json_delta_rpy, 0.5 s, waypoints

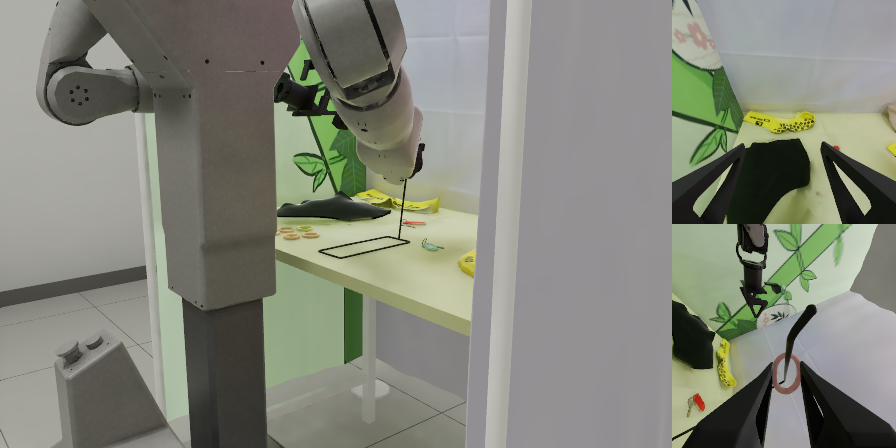R 324 -85 282, 46 83 33, 14 -43 89, 31. L 442 242 273, 92 -2 -39, 0 -100 4, 89. Camera -518 -1061 338, 59 78 -22, 80 -60 -1

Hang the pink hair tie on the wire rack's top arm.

{"right": {"position": {"x": 0.0, "y": 1.9, "z": -0.5}, "rotation": {"roll": 0.2, "pitch": 0.5, "yaw": 0.6}, "grip": 0.62}, "left": {"position": {"x": -0.7, "y": 1.9, "z": 1.0}}}
